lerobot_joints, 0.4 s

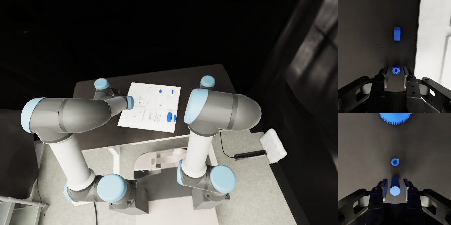R joints -197 -75 124 -140 -90 -4, 487 -256 39, 0 0 -100, -21 -98 0, 28. L joints -186 -67 116 -139 -90 7, 534 334 27, 0 0 -100, -22 -98 0, 25. Camera -170 -14 1076, 53 -2 -85, -7 -100 -2
{"right_j1.pos": -196.6, "right_j2.pos": -74.5, "right_j3.pos": 124.1, "right_j4.pos": -139.5, "right_j5.pos": -89.9, "right_j6.pos": -4.4, "right_grip.pos": 33, "left_j1.pos": -185.7, "left_j2.pos": -67.4, "left_j3.pos": 116.0, "left_j4.pos": -138.7, "left_j5.pos": -89.9, "left_j6.pos": 6.8, "left_grip.pos": 29}

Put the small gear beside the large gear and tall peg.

{"right_j1.pos": -196.7, "right_j2.pos": -77.8, "right_j3.pos": 122.7, "right_j4.pos": -134.8, "right_j5.pos": -89.9, "right_j6.pos": -4.5, "right_grip.pos": 33, "left_j1.pos": -185.7, "left_j2.pos": -67.4, "left_j3.pos": 116.0, "left_j4.pos": -138.7, "left_j5.pos": -89.9, "left_j6.pos": 6.8, "left_grip.pos": 29}
